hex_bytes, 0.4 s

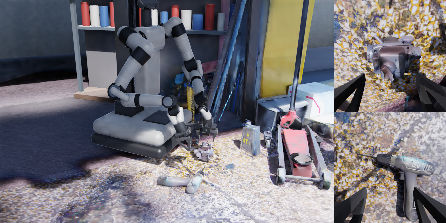R 110 706 1434, 42 91 -8, -17 0 -99, 66. L 221 769 1638, -1 100 1, -98 -2 19, 74. Base. Camera 901, 0 34 94, 100 0 0

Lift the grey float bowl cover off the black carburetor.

8008008008008008004588047F887B8008008002DF800800800
